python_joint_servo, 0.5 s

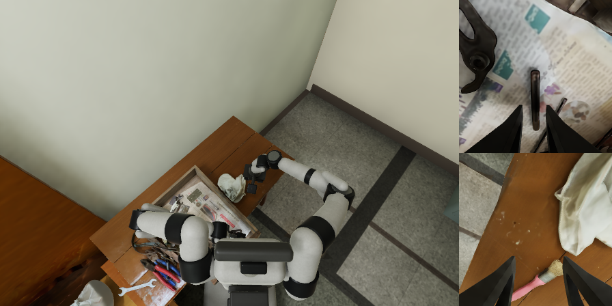R joints -59 35 -70 -94 -34 -27 -70, 418 -48 134, 0 0 -100, 19 98 0, 43. L joints -41 50 -102 -132 4 72 -12, 150 103 29, 0 1 -100, -99 10 1, 21. Camera -95 44 1244, 51 2 -86, 2 -100 -1
right.servo_j([-1.027, 0.617, -1.227, -1.633, -0.600, -0.473, -1.230])
right.gripper.move(0.043)
left.servo_j([-0.708, 0.867, -1.783, -2.301, 0.077, 1.250, -0.202])
left.gripper.move(0.021)

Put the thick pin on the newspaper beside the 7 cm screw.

right.gripper.move(0.044)
left.servo_j([-0.717, 0.841, -1.796, -2.255, 0.129, 1.211, -0.155])
left.gripper.move(0.022)
